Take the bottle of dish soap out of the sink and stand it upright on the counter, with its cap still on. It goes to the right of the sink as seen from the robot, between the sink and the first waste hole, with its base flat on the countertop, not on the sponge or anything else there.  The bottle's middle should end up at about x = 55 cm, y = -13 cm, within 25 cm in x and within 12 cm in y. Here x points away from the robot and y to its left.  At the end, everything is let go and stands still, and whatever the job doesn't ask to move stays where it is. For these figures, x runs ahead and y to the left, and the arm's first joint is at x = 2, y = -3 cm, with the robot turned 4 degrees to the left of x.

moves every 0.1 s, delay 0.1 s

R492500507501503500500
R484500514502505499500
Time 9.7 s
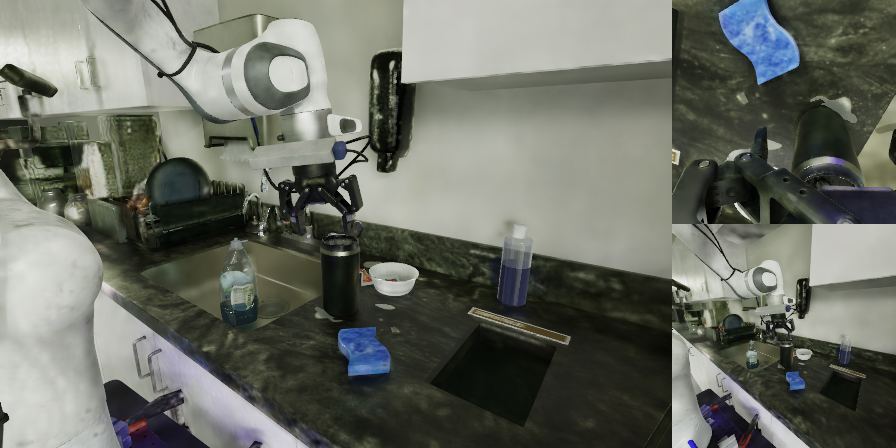C516 R491555407512599503408510537088e408453318

R473499523503509499500
R464499531504511499500
R463498531505512499500
R462498532506512499500
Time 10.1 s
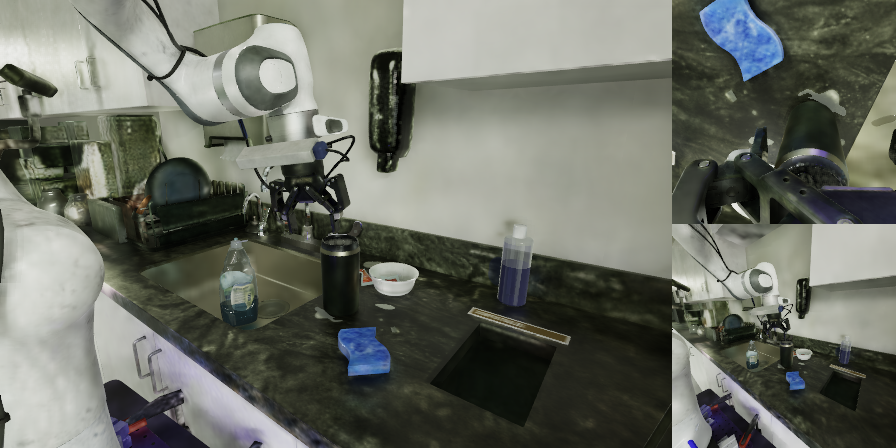C516 R485555412514599503410511543088e408453319

R462497531507513499500
R461497531507513499500
R460497532507514499500
R459497532507514500500
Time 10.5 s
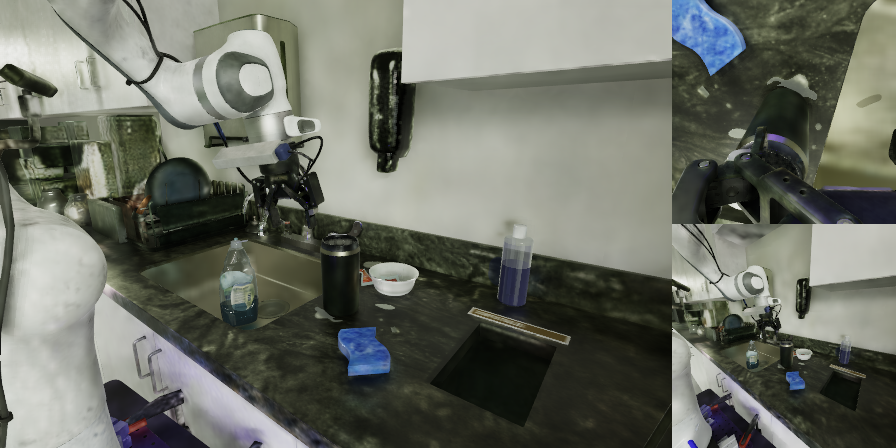C516 R474555422517598505416511553088e406453320

R460497532507514500500
R460497532506514500500
R461497534506514500500
R461497535506514500500
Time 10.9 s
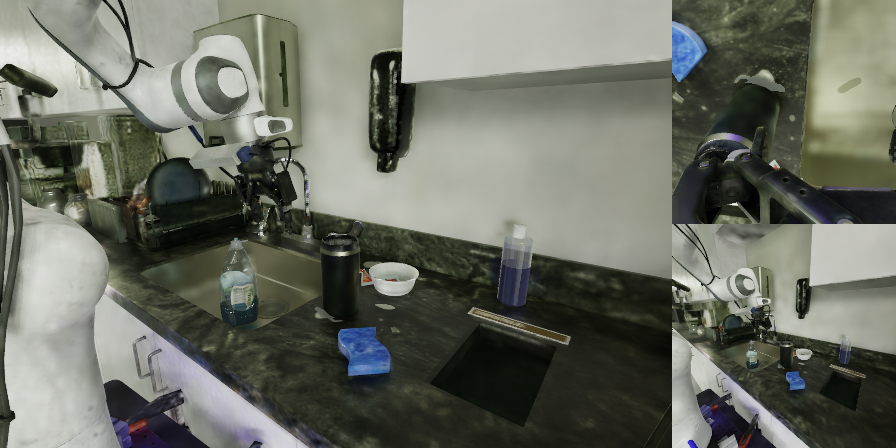C516 R463554430520598508424510564088e404453321

R462497538506514501500
R462498540506514501500
R462499541506514501500
R462501541505514501500
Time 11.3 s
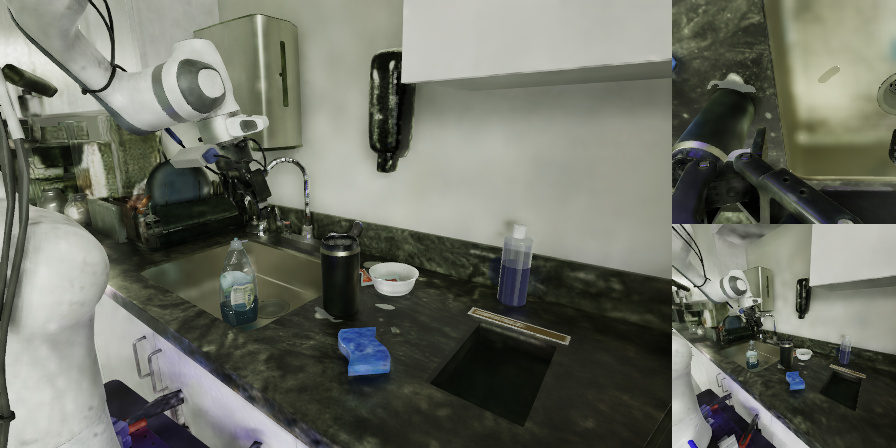C516 R451554438523597510433508574088e402453323

R463502541505513501500
R465503541505513500500
R468504541504512500500
R470505542504511499500
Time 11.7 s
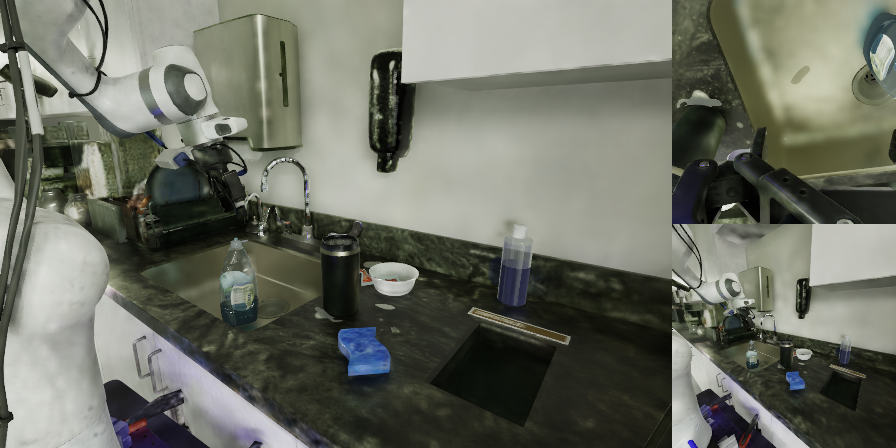C516 R438554448524596512443504582088e403452329

R474505539503509499500
R475507540503509498500
R474509540503509498500
R476509538502508499500
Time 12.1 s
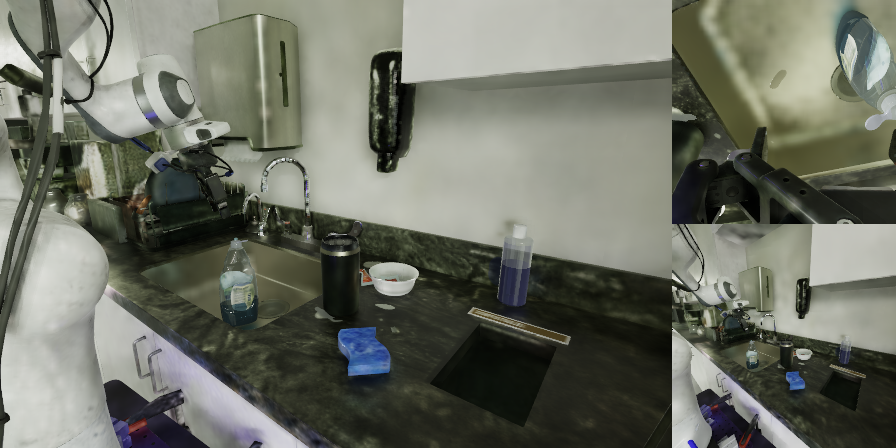C516 R428556457526596513450502587088e406452337

R477509536502507499500
R481508532501507499500
R485507528501506499500
R488505524500505499500
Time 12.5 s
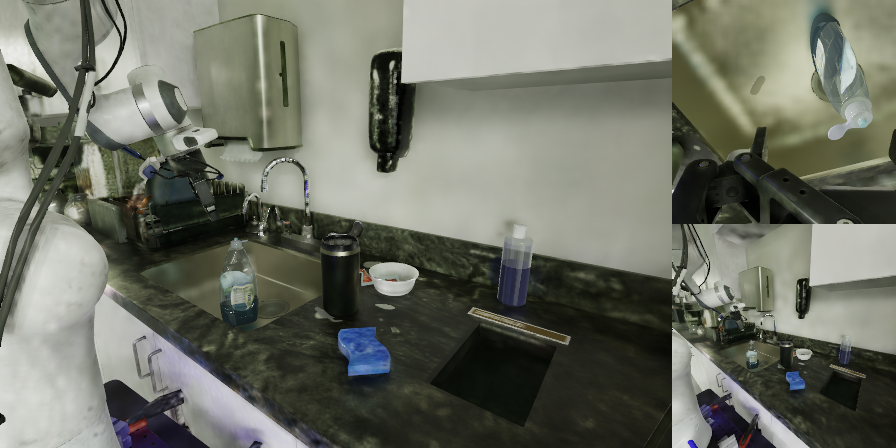C516 R420560465527595514455500589088e410453346

R491503520500505499500
R495500515500504499500
R495500513500503499500
R496499511500503498500
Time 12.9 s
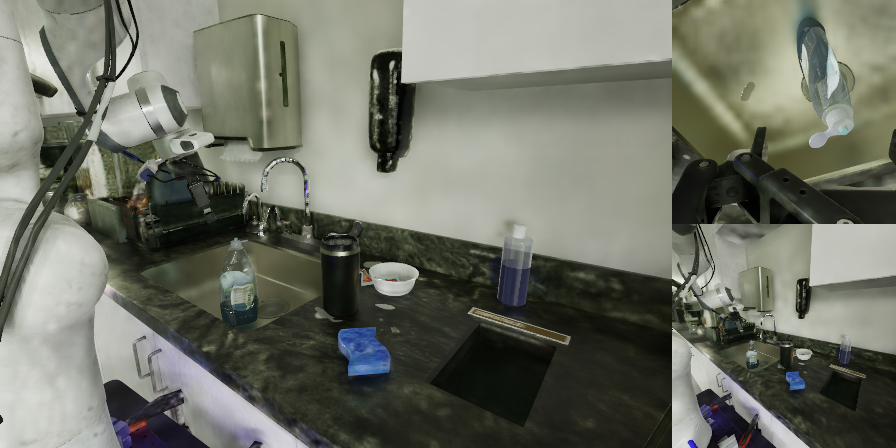C516 R417562470526596513458499591088e413454352

R495500511500503498500
R494500511500503498500
R493500511500503498500
R494500511500503498500
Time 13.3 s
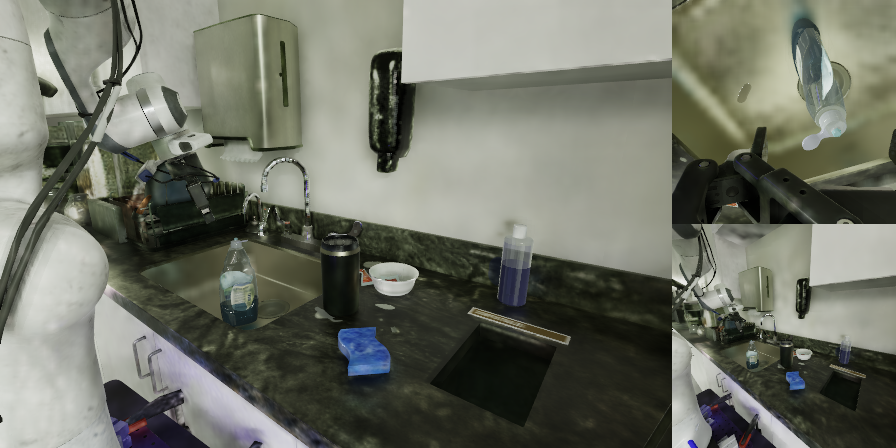C516 R415562471527595513459499591088e414454354

R496500509500503498500
R498499508
R499498506
R500497505
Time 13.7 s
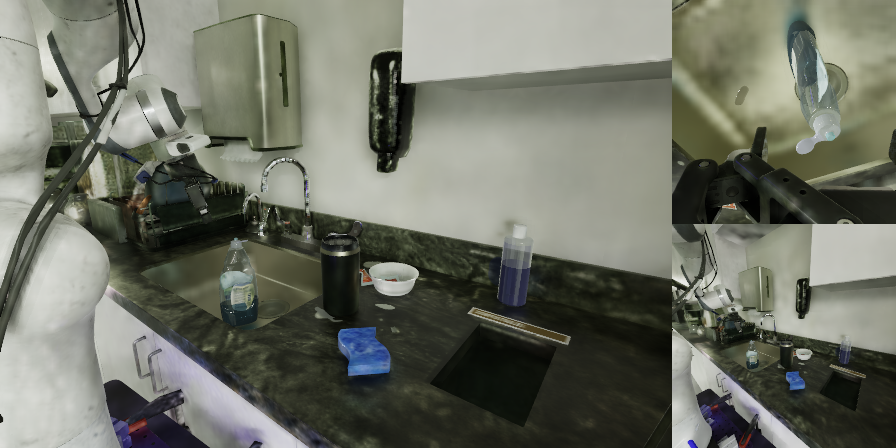C516 R414563473527595513461498592088e415455355

R500497505
R500497505
R499498504
R499499503
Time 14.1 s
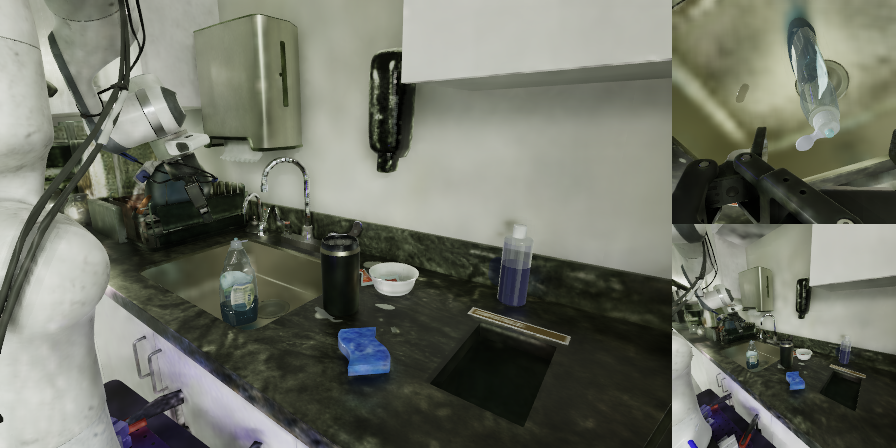C516 R414562473528595513461499592088e415455356

hold
hold
hold
hold
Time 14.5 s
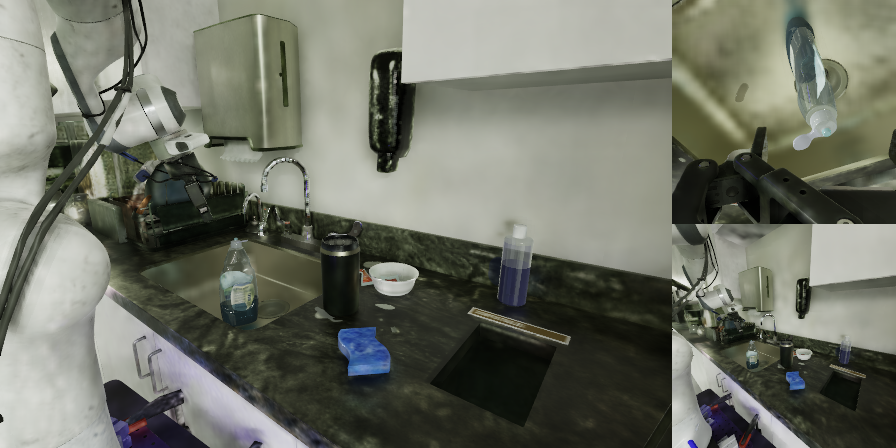C516 R414562474529595513462499592088e416456357

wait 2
R506507503499499501500
R511515507498498501500
R518526514497497503500
R523535520496496504500
R521533520497496505500
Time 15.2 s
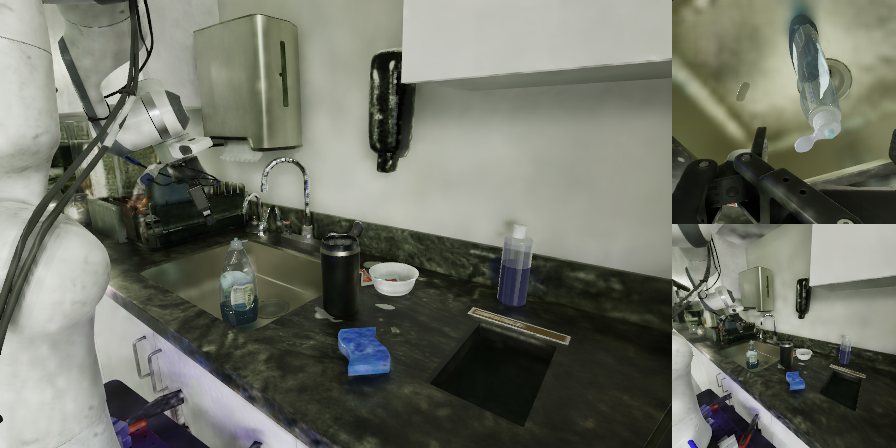C516 R416566475529595511461501592088e417457360

R520537522497495505500
R518539521498495505500
R514531517499495504500
R511531514500496504500
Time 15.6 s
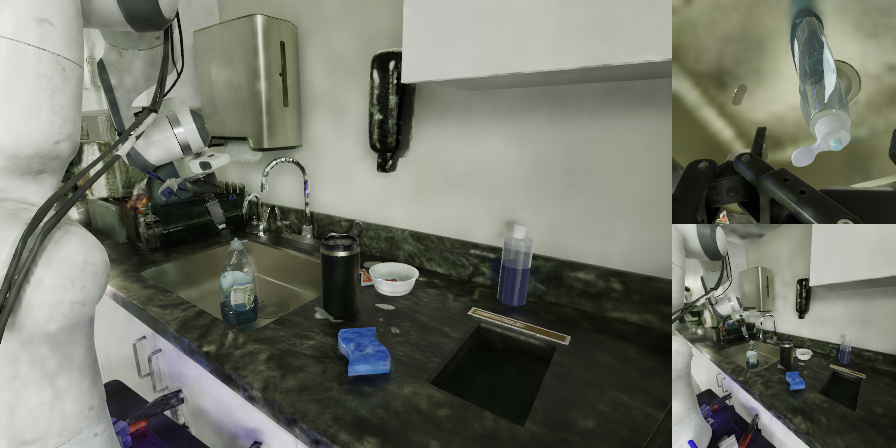C516 R422576479526596507460504592088e424461369

R509528511501496503500
R508526509501496502500
R505518508501497501500
R503516507502497501500
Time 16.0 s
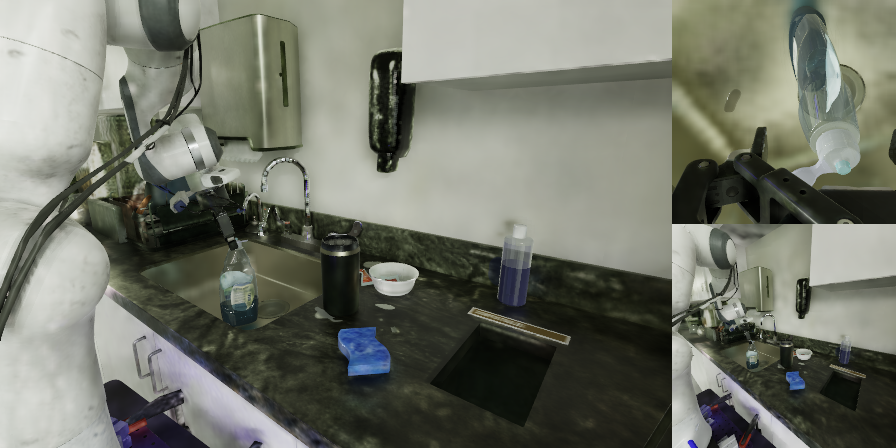C516 R425585481525597506459505591088e428465374

R502514508502498501500
R502513507502499501500
R502512506
R502511506503499501500
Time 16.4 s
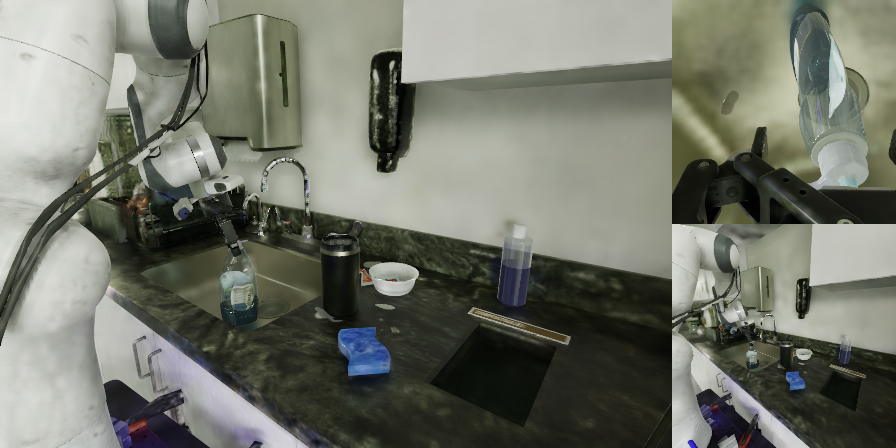C516 R426589481525597506458505590088e429466377

R502511506503499501500
R502511506503499501500
R501511505
R501509505
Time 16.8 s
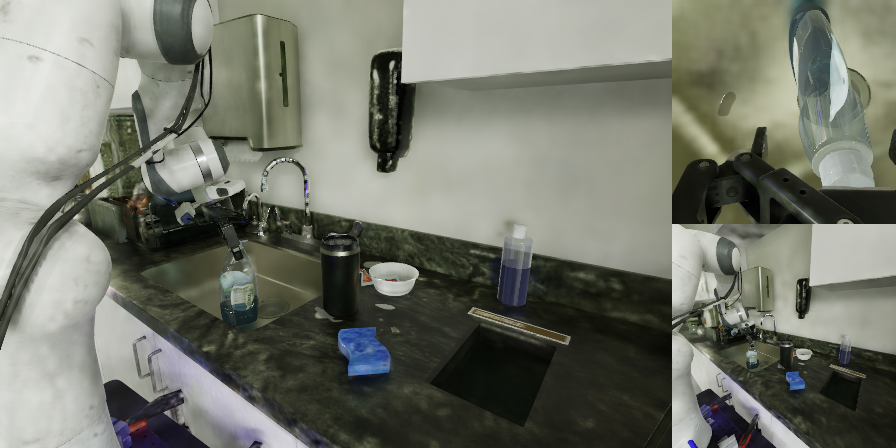C516 R427592482525597506457505590088e430468378

R500506505
R500503505
R500501505
R499500505
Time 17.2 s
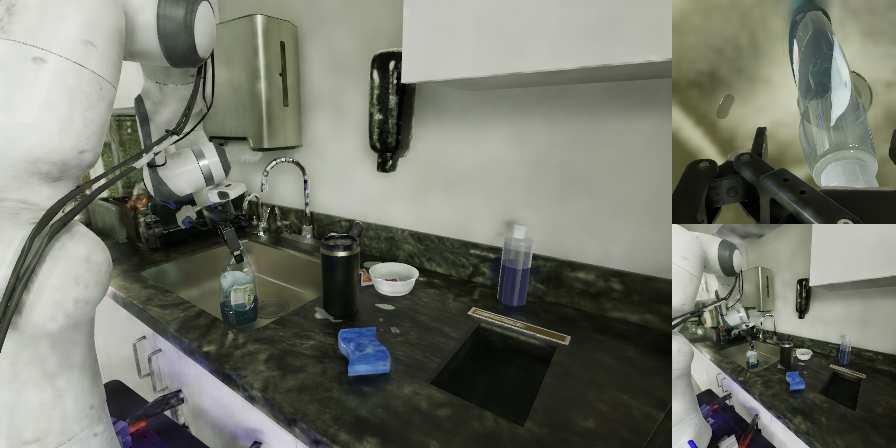C516 R427594482525597506457505590088e430468379

R500500503
hold
hold
hold
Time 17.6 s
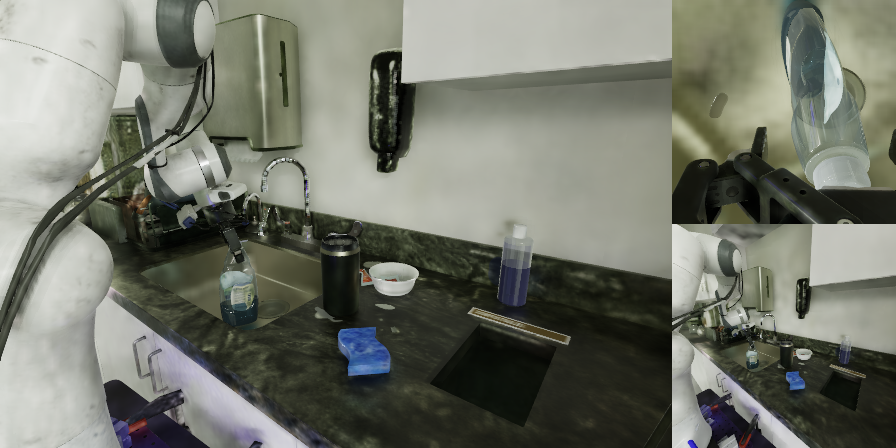C516 R427594483524597508457503590088e430468379

R500500498
R500500498
R500500498
R500500498
R500500498
R500500498
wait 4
R500499499500500500460
R500499499500500500460
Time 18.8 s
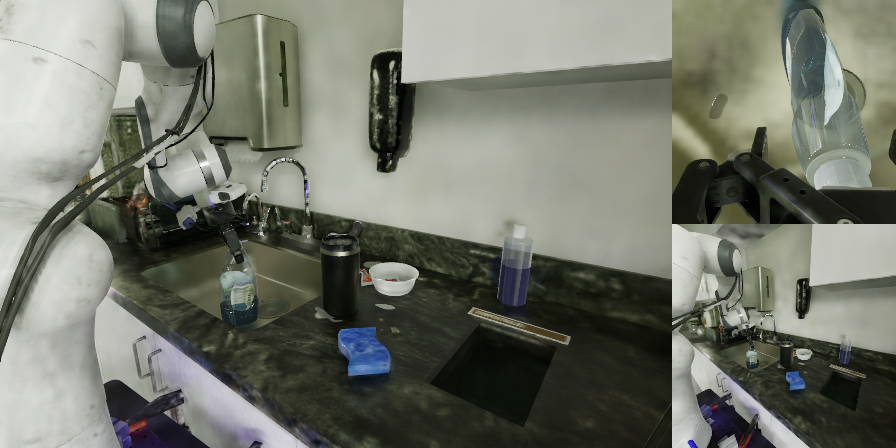C516 R427594483524597508457503590087e430468379

R500499499500500500460
R500499499500500500460
R500499499500500500460
R500499499500500500460
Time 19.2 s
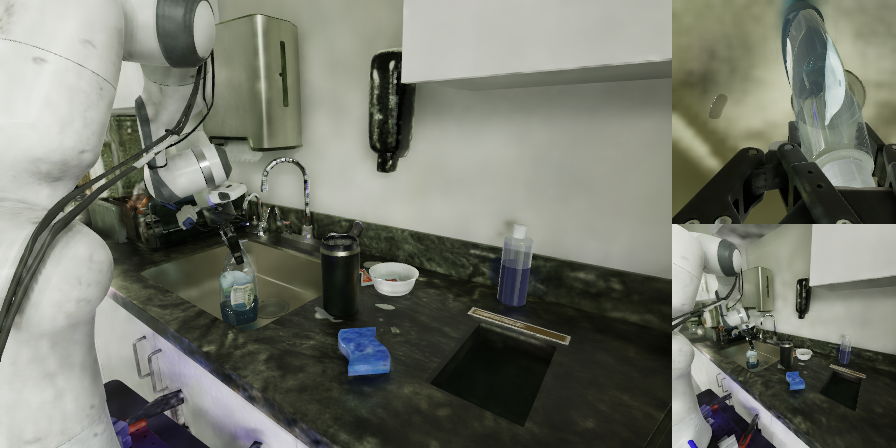C516 R427594483524597509457503590044e430468379

R500499499500500500460
R500499499500500500460
R500499499500500500460
hold
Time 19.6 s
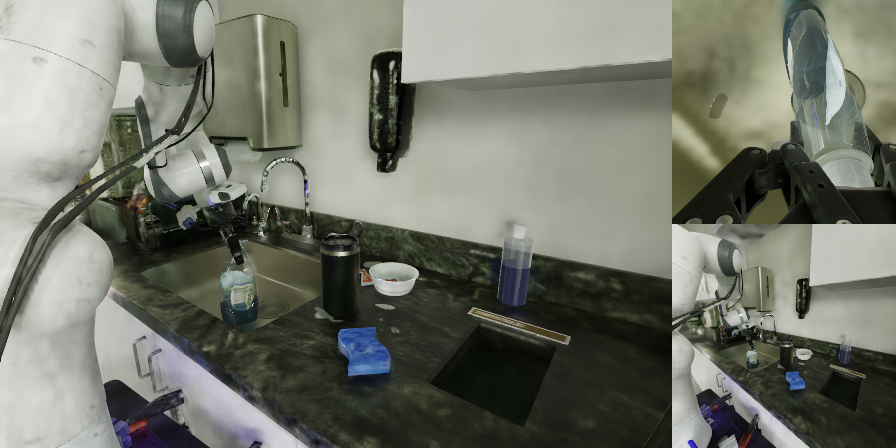C516 R427594483524597509457503590042e430468379

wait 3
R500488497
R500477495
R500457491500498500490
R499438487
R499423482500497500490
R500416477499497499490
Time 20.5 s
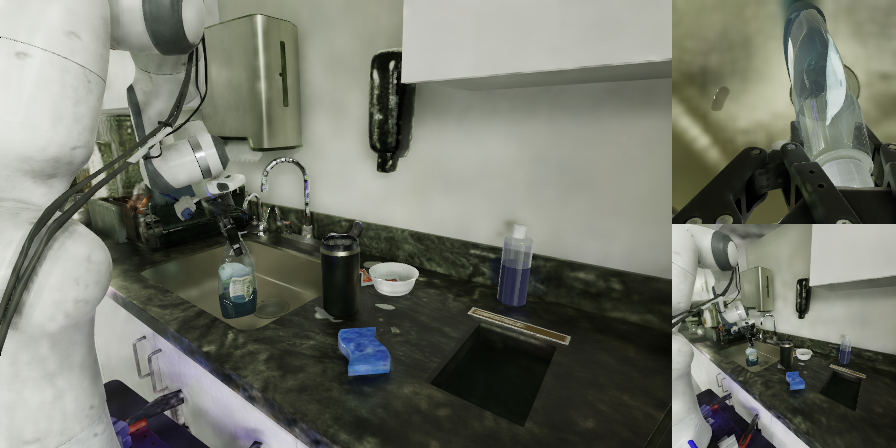C516 R427585483523597510456501590042e427464373

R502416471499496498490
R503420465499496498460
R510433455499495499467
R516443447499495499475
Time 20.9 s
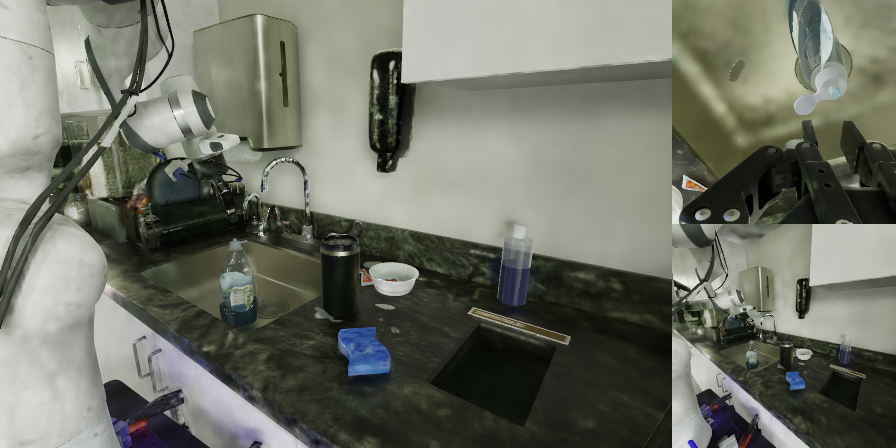C516 R428561477524596513453500588020e418456357

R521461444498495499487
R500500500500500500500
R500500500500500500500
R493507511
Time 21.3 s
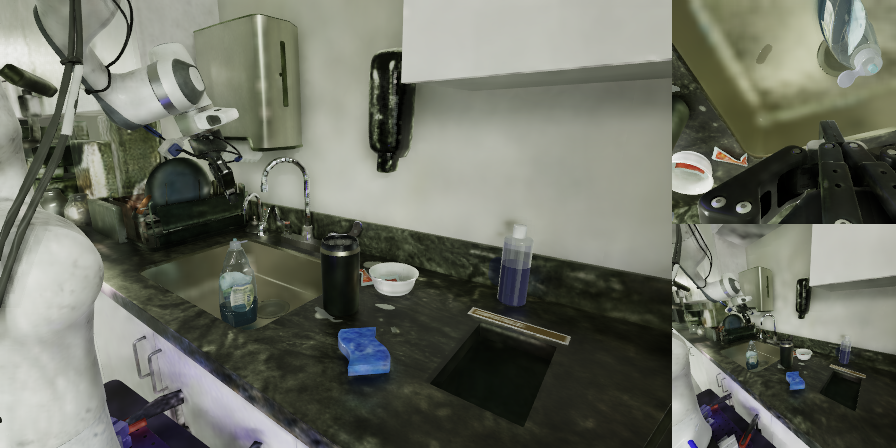C516 R432549466527595515450501587000e409452342

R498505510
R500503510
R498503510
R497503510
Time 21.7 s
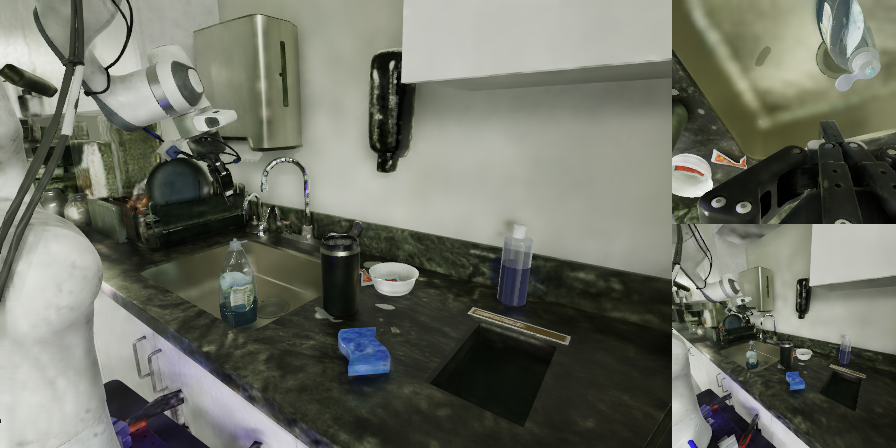C516 R432550466527595515450500587000e409452343

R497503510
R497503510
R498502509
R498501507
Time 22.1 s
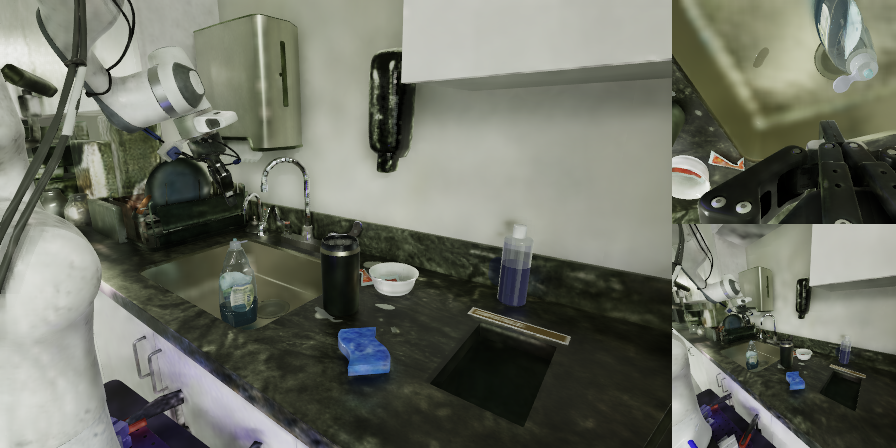C516 R432551468526595515450500587000e410452344

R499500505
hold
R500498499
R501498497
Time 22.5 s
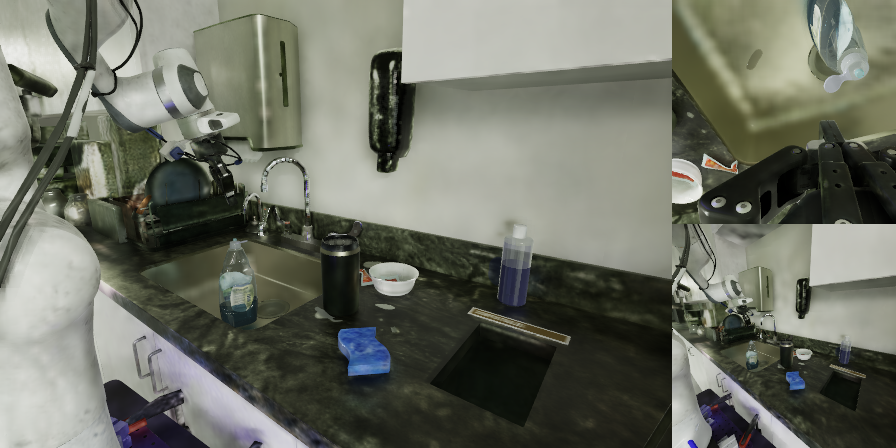C516 R431551470525596515450499587000e411453346

R501498496
R501499496
R497508500499500499540
R494517505499501499540
R490530511498501500540
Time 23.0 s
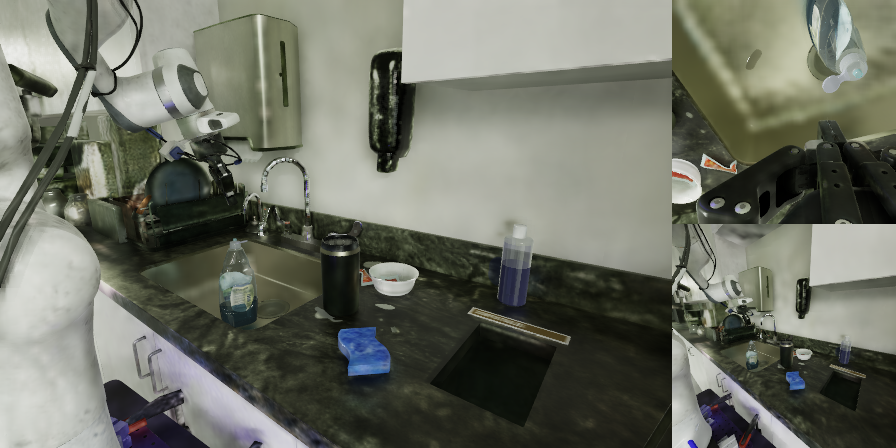C516 R431551470525596515450499586009e412453347

R487540517498502501540
R487539520499502502540
R486541525500502502540
R484542527500502502533
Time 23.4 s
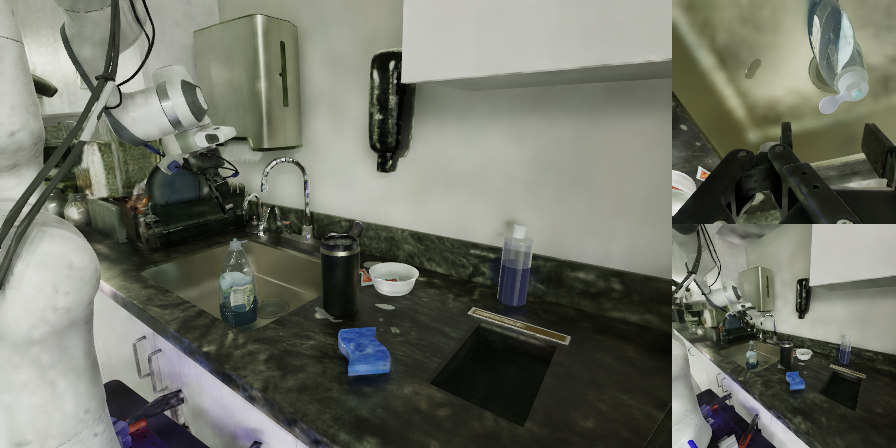C516 R428560472526596512450503587062e416454353

R484538525501502502520
R483541525501502503507
R485544524501502502500
R489538521
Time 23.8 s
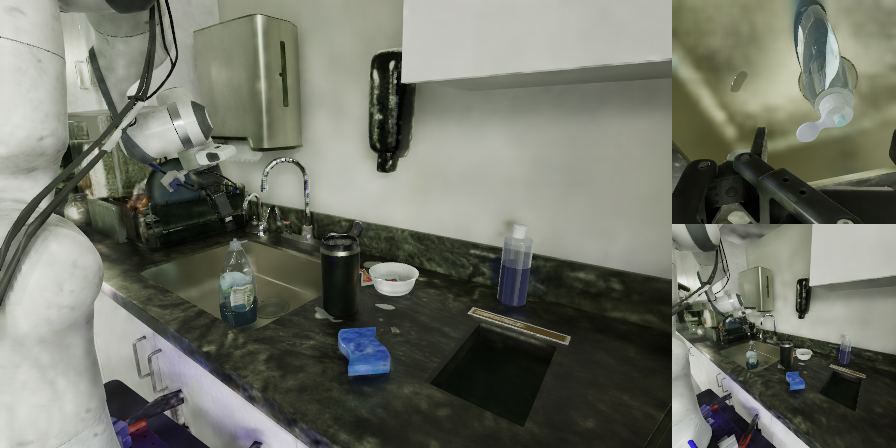C516 R425571477525596511451503587088e422458363

R495540518
R499538515
R502535512
R501526509
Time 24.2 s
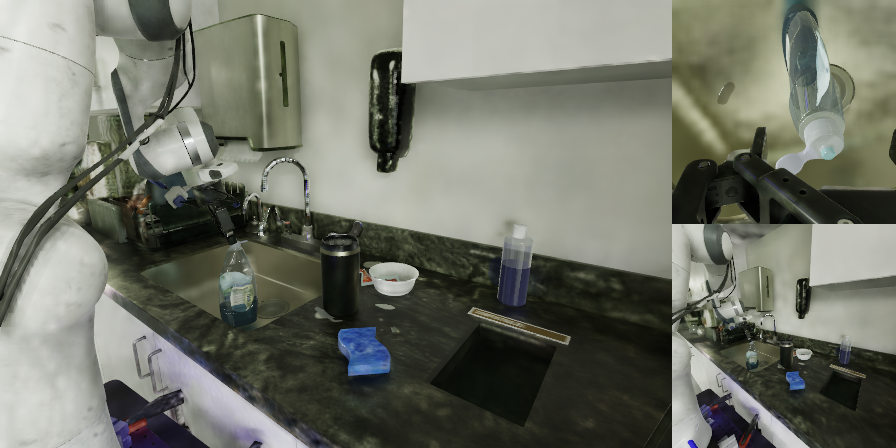C516 R424582481524597510452503588088e426463371

R500522508
R500519507
R500517507
R499517506
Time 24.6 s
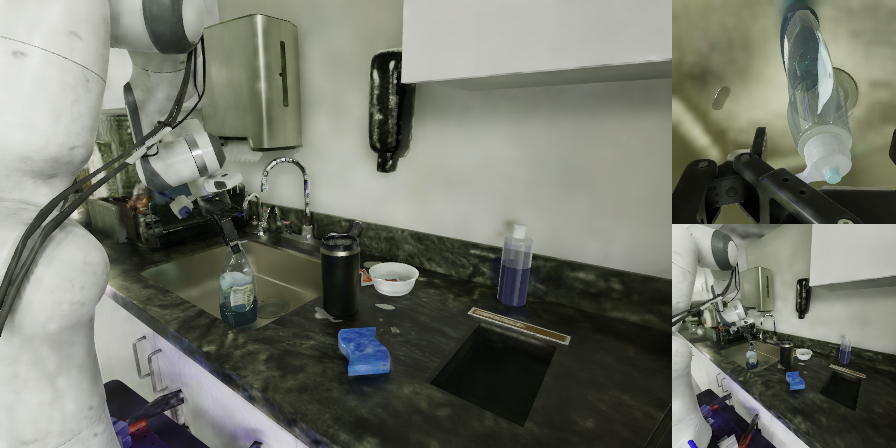C516 R425588482523597509452503588088e429465375

R499516506
R498515506
R498515506
R499515506
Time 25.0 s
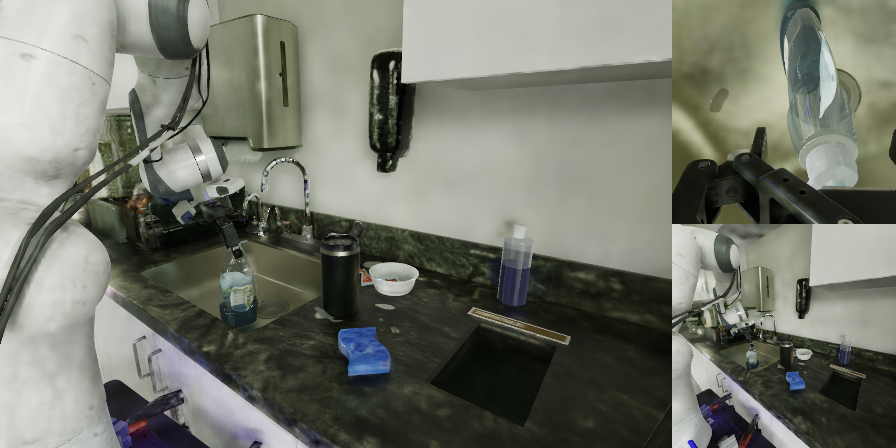C516 R426591482523597509452503588088e429467377

R498514506
R498511505
R497508505
R497506505
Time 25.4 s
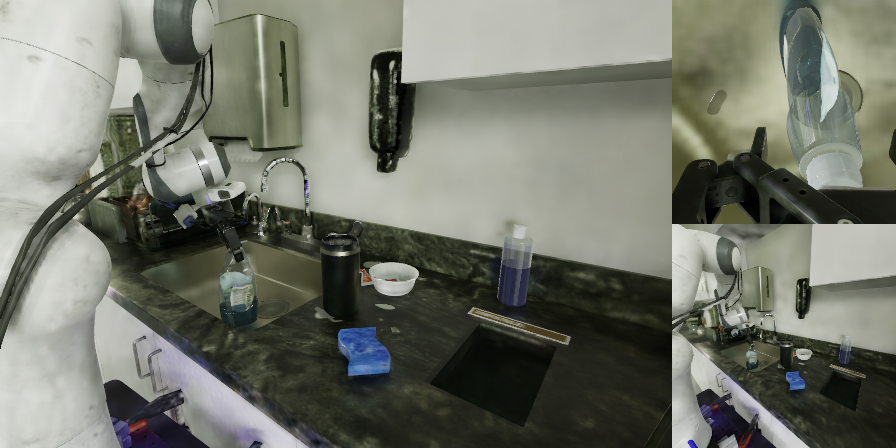C516 R427593483523597509452503588088e430468378

R497505504
R496505504
R496505503
R497504501
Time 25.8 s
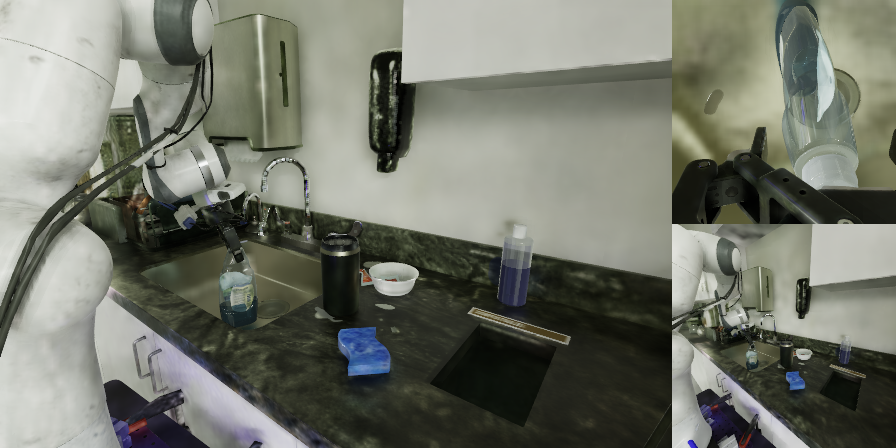C516 R426594483524597511452502588088e430468379

R499502501
hold
hold
hold
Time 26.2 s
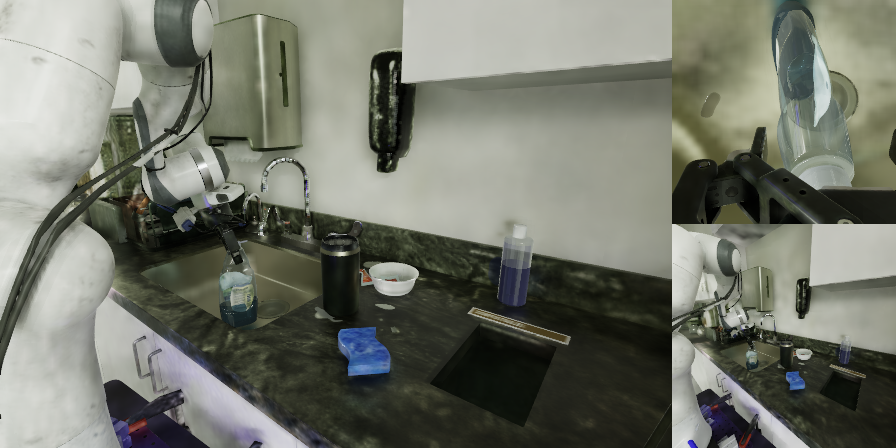C516 R426595484524596511453502588088e429468379

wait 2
R502498497
R503497494
R504496492
R505496490
R505496490
R504496490
R503496490
R503496489
R502495490
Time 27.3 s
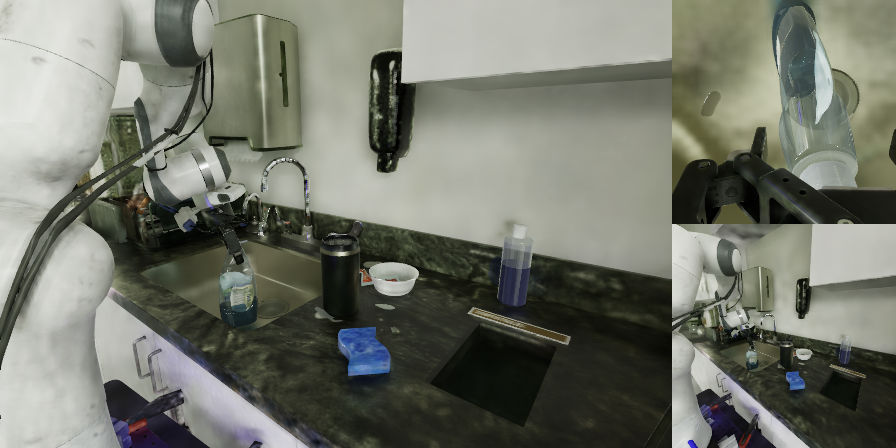C516 R426595484524597511453501588088e430468379

R502494492
R500494494
R499496497
R498499499
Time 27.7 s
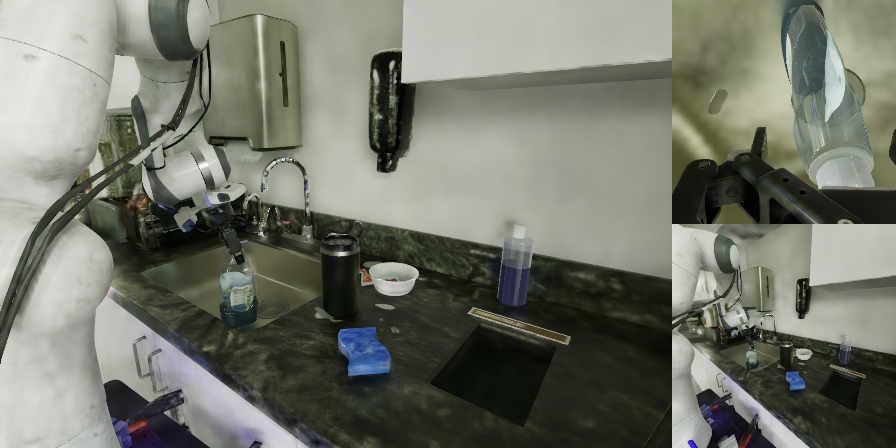C516 R428594481525596512453501588088e429467377

R497501500
R498502501
R498502501
R498502501
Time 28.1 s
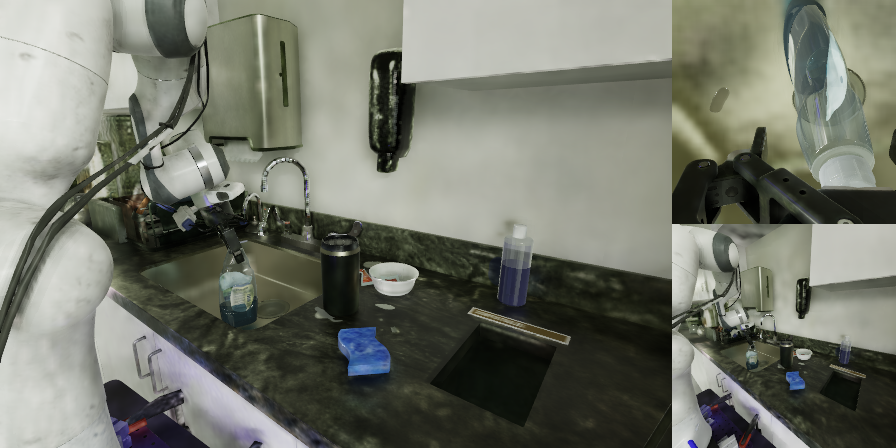C516 R427593481525596512452502588088e429466376

R498502501
R498502502
R498502502
R499502502
